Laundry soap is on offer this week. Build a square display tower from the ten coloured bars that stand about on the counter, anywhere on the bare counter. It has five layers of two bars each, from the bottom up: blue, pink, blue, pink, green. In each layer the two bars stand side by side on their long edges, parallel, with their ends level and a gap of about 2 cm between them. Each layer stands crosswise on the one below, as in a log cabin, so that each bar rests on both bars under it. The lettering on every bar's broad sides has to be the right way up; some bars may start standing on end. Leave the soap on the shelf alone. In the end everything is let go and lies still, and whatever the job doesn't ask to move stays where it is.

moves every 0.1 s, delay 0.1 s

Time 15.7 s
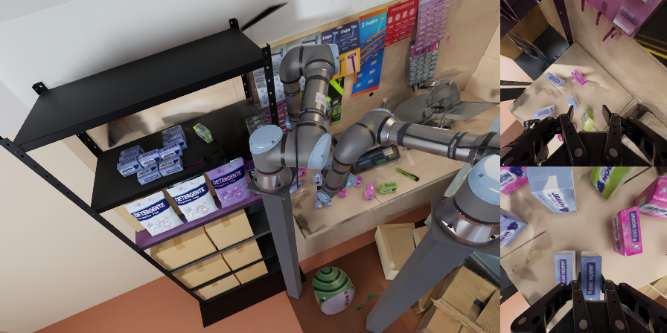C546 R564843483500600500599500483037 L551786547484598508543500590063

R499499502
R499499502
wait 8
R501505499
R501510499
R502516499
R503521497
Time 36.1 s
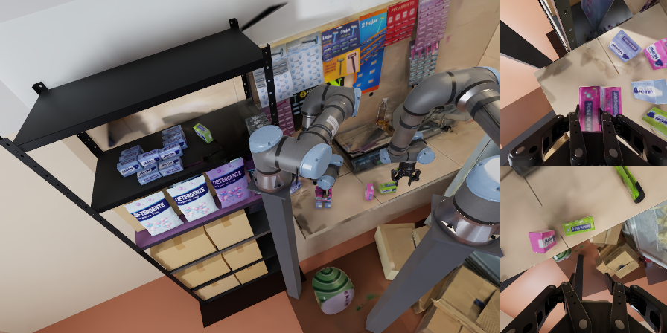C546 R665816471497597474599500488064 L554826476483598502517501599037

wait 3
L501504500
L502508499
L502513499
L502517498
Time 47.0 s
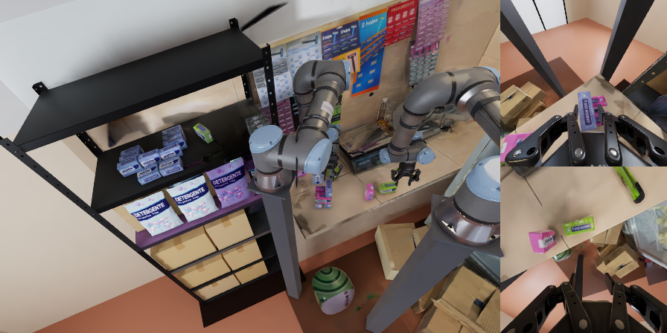C546 R665816471497597474599500488064 L563803484478578442407501536051

L496472520510571491505
L496476526509573489500
L496483531508574487500
L496488534506574486500
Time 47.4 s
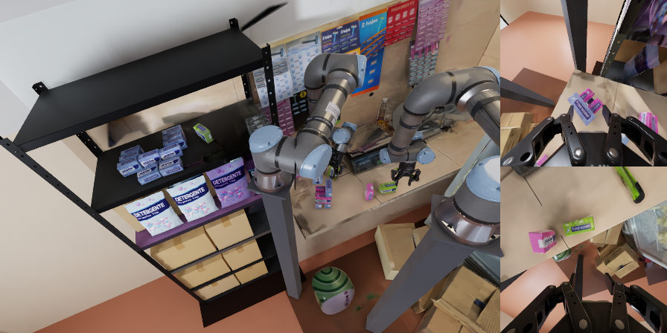C546 R665816471497597474599500488064 L562797488458585468441502581063

L496495535504574485500
L497500535502575484500
L498506534499575484500
L497511531496575485500
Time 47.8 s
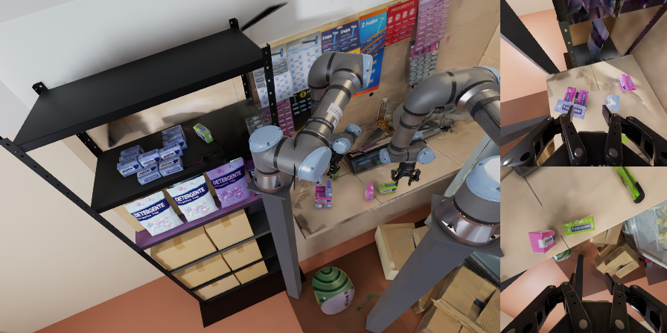C546 R665816471497597474599500488064 L561795497460591498500502600063

L497514529494574486500
L498517528492575486500
L498519527489575487500
L499521526488576488500
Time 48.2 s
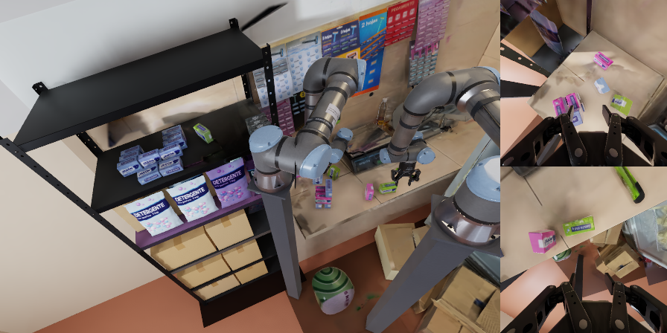C546 R665816471497597474599500488064 L561799504475596513557503582063

L499524525486578490500
L499525525485579492500
L499528526484580494500
L499529525483581496500
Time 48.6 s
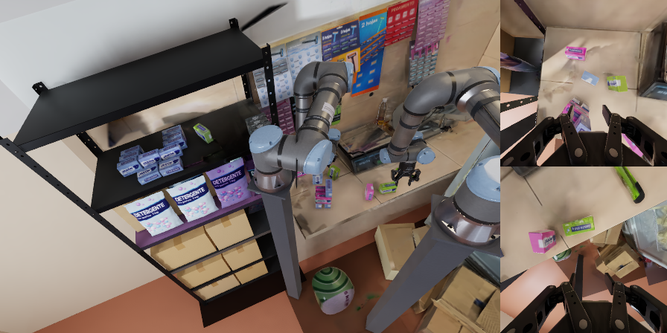C546 R665816471497597474599500488064 L561804509491599512593504536063

L499532525483581499500
L499533525483581502500
L499535525483581504500
L499536524484580507500
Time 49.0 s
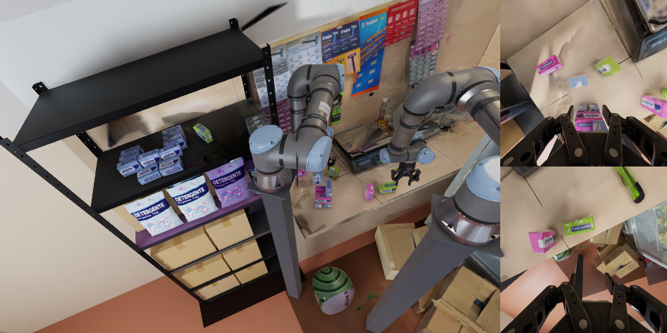C546 R665816471497597474599500488064 L560811515497600502596503472063

L499538525486578509500
L498540525487576511500
L499541525490572512500
L499542525492568513500
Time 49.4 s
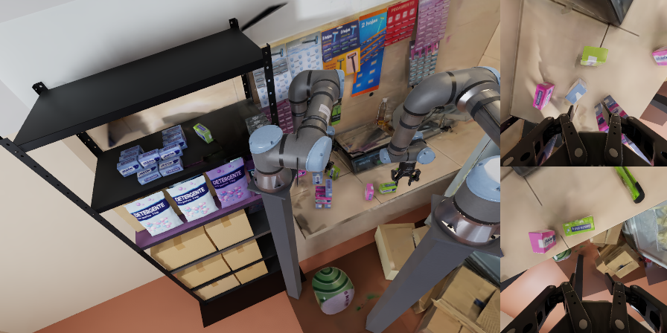C546 R665816471497597474599500488064 L560820521488599494559502419063

L499536522494555511500
L500530518496544509500
L500520512498529507500
L500512507499517504500
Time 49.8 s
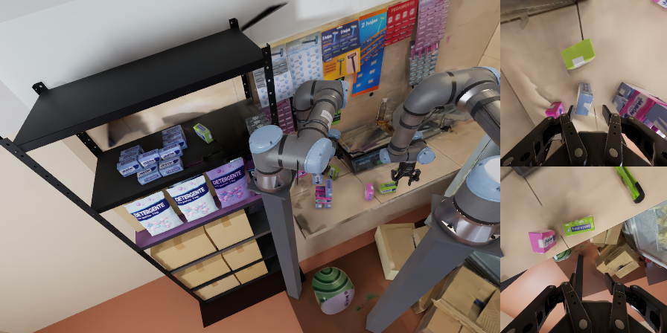C546 R665816471497597474599500488064 L560829526477597498513501401063

L500506504499509502500
L500503502500504501500
hold
hold
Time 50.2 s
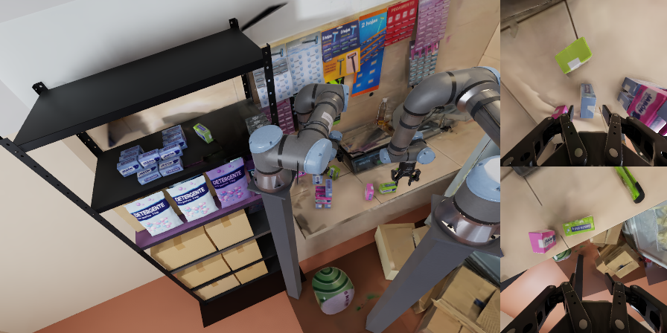C546 R665816471497597474599500488064 L560831528474597499503500400063

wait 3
L499506499
L498512499500501500500
L496522498
L495529498
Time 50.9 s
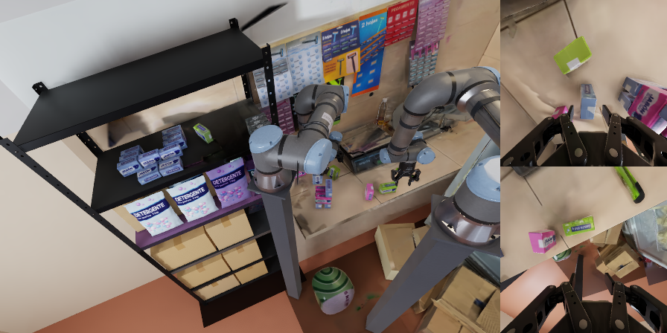C546 R665816471497597474599500488064 L560833528474597500502500400063

L494530499
L494528499
L495522500
L496516500
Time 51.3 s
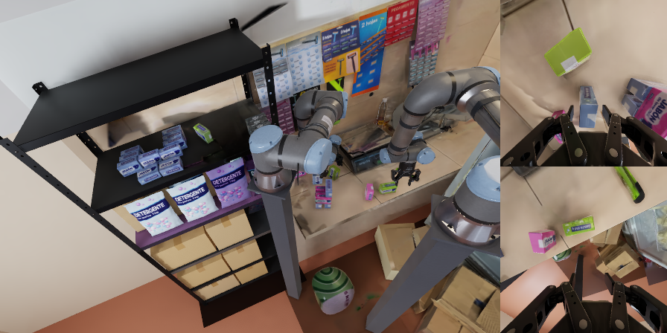C546 R665816471497597474599500488064 L559840527474597500501500400063

L497510500
L498506500
L499503500499500500460
L499502500499500500460
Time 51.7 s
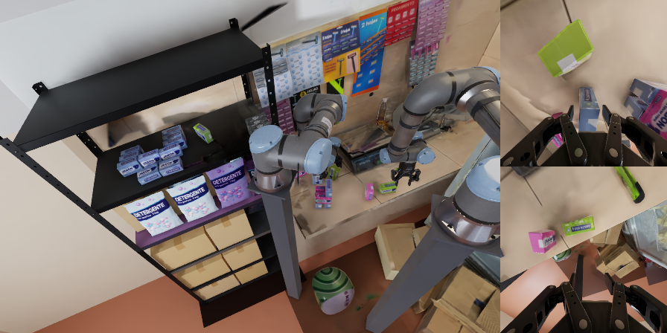C546 R665816471497597474599500488064 L558842527474597500501501400063

L499501499499500500460
hold
L500500499500500500460
L500500499500500500463
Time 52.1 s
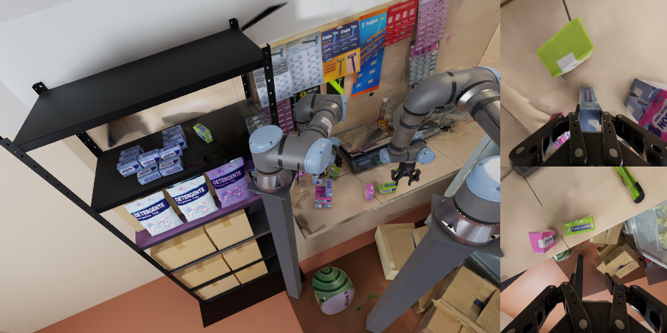C546 R665816471497597474599500488064 L558843527474597500501500400037

L500500499500500500463
L500500499500500500463
R494502504 L500492499
R488505508 L500484499
R469509520 L500473501500510498490
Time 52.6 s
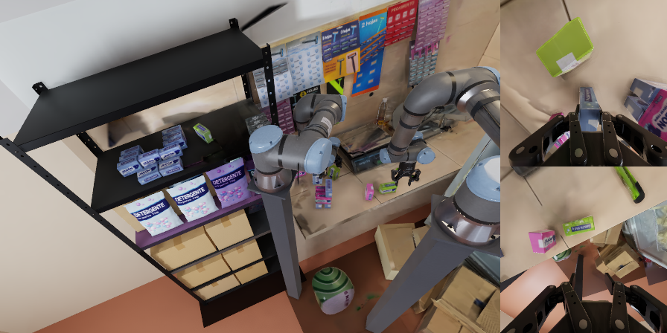C546 R664816471497597474599500488064 L558843527474597499501499400037

R451513530500501500500 L501462507500520495490
R431517542499502500500 L499457511498534491490
R417520551 L497454514496546486490
R415528551499503500500 L493449517491553482490
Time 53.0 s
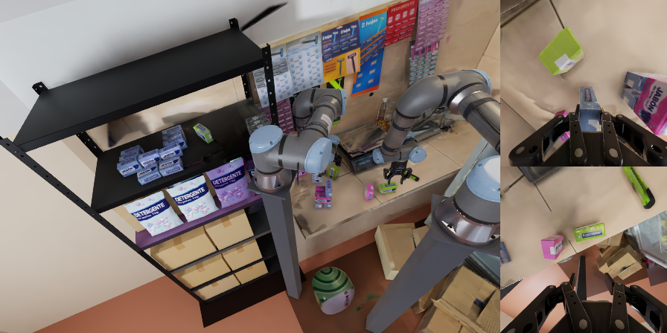C546 R654819478497597474599500487064 L557836527478597501486498401037

R417536549500503500500 L490444519487557479490
R435537537 L485439516481557477490
R452536527 L481435512477556477490
R470527516 L479437496471553476490
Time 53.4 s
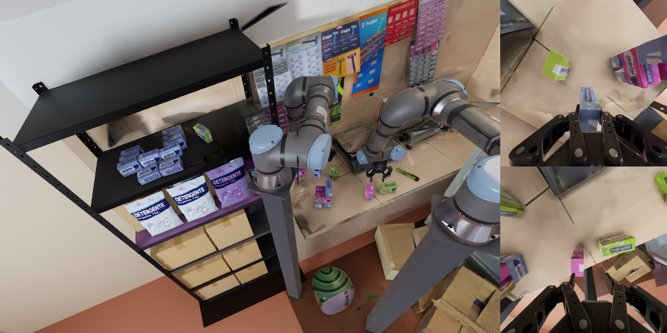C546 R635826490496597474599500485064 L555824530494600496443493418037

R483518508 L477439482467550476490
R491511503 L480448465461545476490
R496506501 L483455452457542476490
R498503500 L488466442453538477490
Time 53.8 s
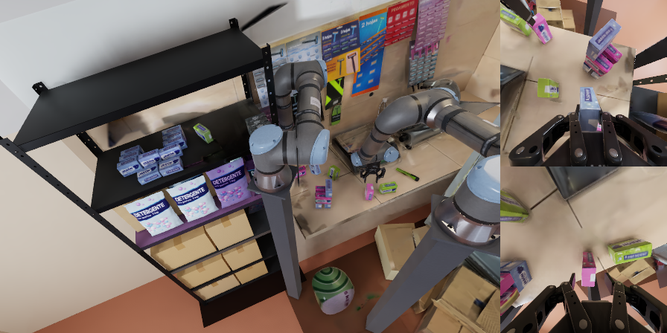C546 R630831493496597475599500484064 L550810526505595469413489452037

R499502499 L492474437450535479490
L496483432447532482490
L499492427444531485490
L504501428446528489490
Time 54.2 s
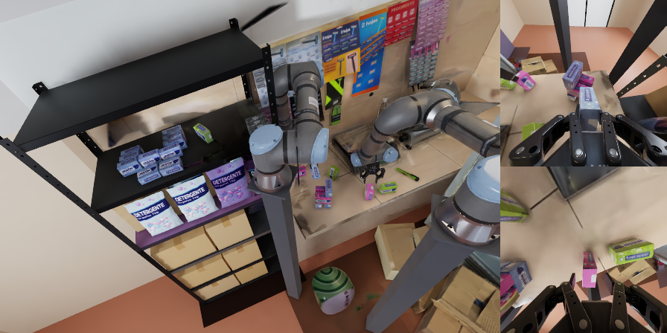C546 R630832493496597475599500484064 L547805511504573431401492485037

L508509431449526493490
L509512444460521496490
L509514456469516498490
L507510471481511499490
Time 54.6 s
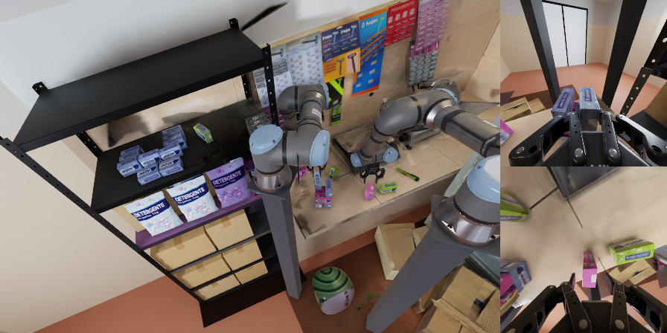C546 R630832493496597474599500484064 L549807495491538408400498509037

L504507483489506500490
L503503491494503500490
L501502496497502500490
L501501498
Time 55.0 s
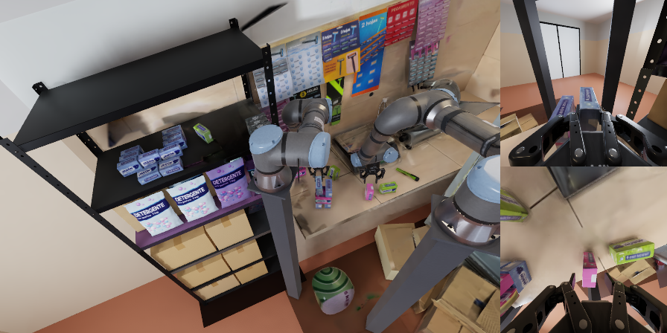C546 R630832493496597474599500484064 L550809490485526405401500516037

hold
hold
hold
hold
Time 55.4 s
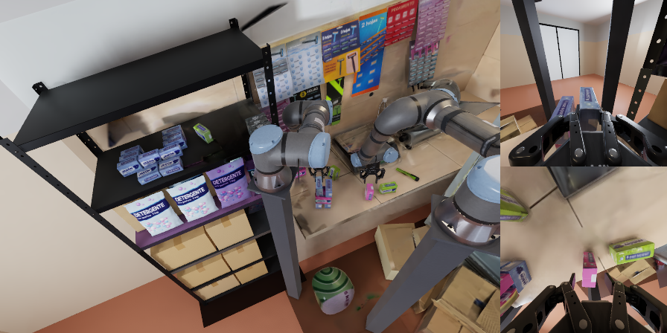C546 R630832492496597474599500484064 L550809489484525405401500517037

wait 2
R500505500 L500504500
R500511498500501500500 L501509500
R500521496 L501514500
R500531493 L501518500
R500532492 L501517499
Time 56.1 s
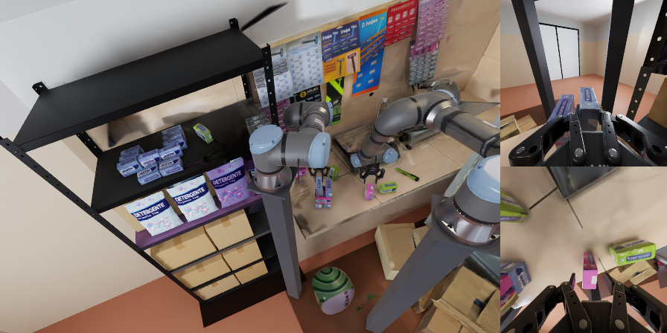C546 R630834493496597475599500484064 L550811489484526405401500517037

R500530493 L501516499
R500523493 L501512499
R500518494 L500509499
R499512495 L500506500
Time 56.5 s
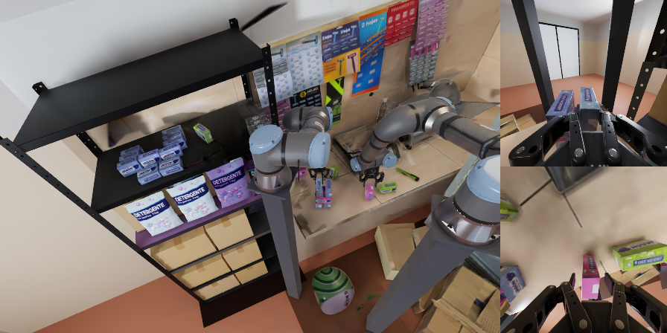C546 R630840492496597475599500484064 L550814489484526405401500517037

R499508496 L500503500
R499505497499501500460 L500502500500500500514
R499504497499501500460 L500501500500500500507
R500503497499501500460 L500501500500500500507
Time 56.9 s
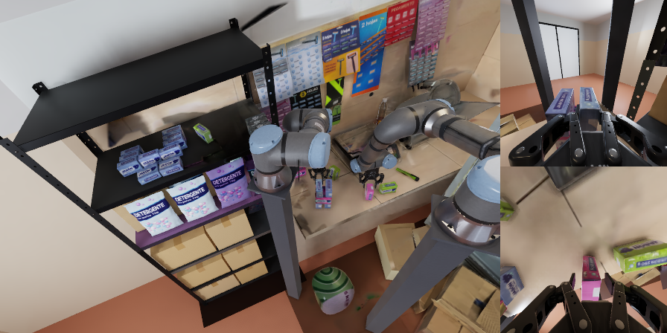C546 R630842491496597475599500483064 L550815489484526405401500517037

R500503497 L500501500500500500507
R500502498500500500460
R500501499500500500463
R500501499500500500463
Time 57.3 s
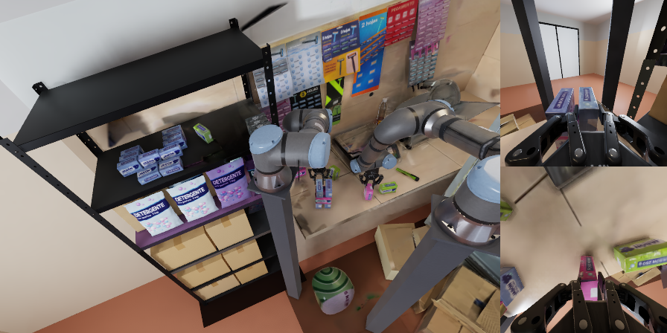C546 R630843491495597474598500483037 L550816489484526405401500517044

R500501499500500500463
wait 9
R500494498 L500492500
R501487497 L500484500
R495470500506496499490 L501464502
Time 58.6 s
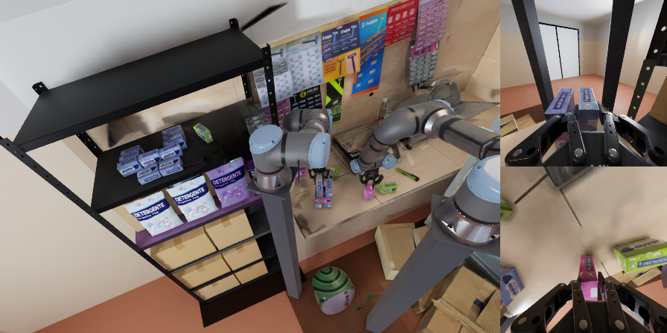C546 R630843491495596474598500483037 L550815489484525405401500517044

R489453505512493498490 L501447503501499500500
R476438514524484499490 L506443513512494499519
R464429518533477500490 L512444522522489498519
R454427519539470503490 L518458540534480499519
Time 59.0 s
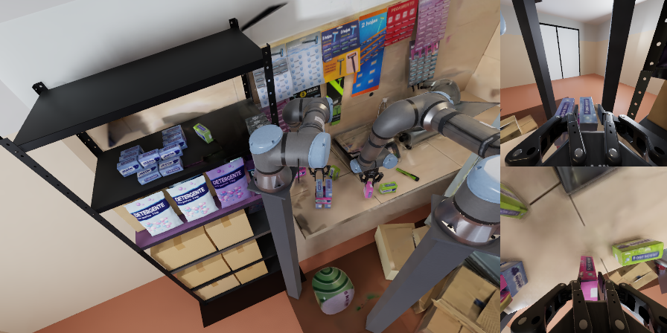C546 R627834491498598482599500488037 L551805490485528405401500516044

R448426520543465505490 L523471555542473500519
R444428518544462509490 L523487566547466504505
R441431517545459512490 L521499573549462507500
R440434514544458515490 L515510574548458511500
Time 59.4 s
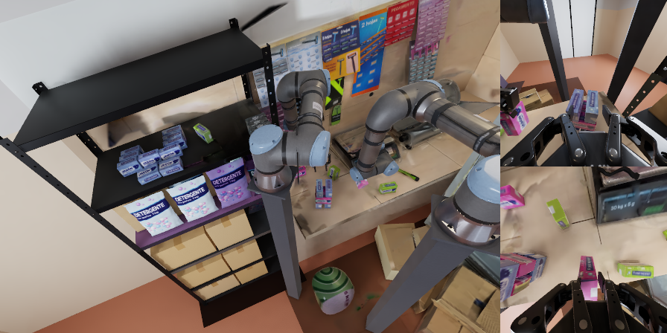C546 R617820495495599511599503512037 L555798499499552415400498499063

R438436511543456518490 L510517574547456514500
R438441506541456521490 L502523571544454518500
R437444502539455524490 L497526567542452521500
R436448498536455527490 L490530563538450525500
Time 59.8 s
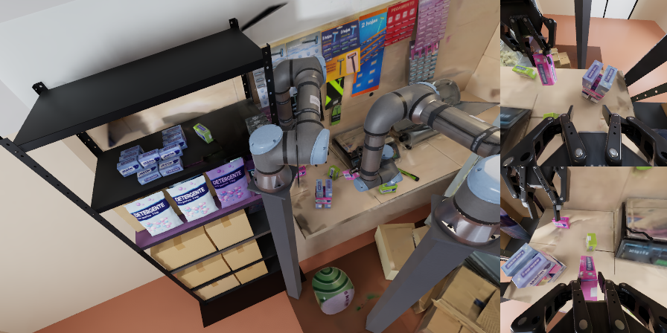C546 R600804499469585542585506552037 L559803518518585450409495459063

R434450496534454529490 L486533559536449527500
R430456490531454532490 L480537552531448530500
R427461484528454534490 L477540548528447532500
R429478479523457533490 L472542545524446534500
